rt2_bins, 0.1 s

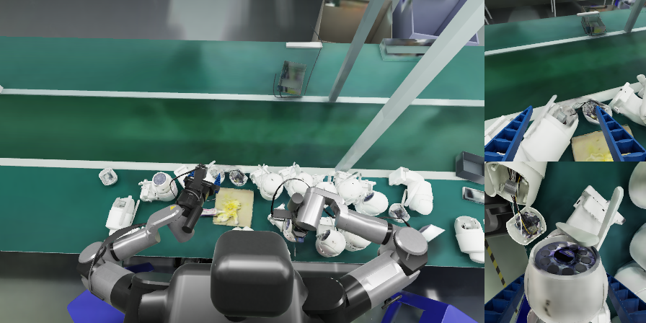R 272 -224 159, 0 -1 -100, 99 -15 0, 91. L 461 142 217, 86 -23 -45, -26 -96 -1, 82. Camera 40 -16 1243, 42 2 -91, 4 -100 0

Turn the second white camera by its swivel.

0 129 127 126 128 128 136 130 129 125 129 128 129 124 48
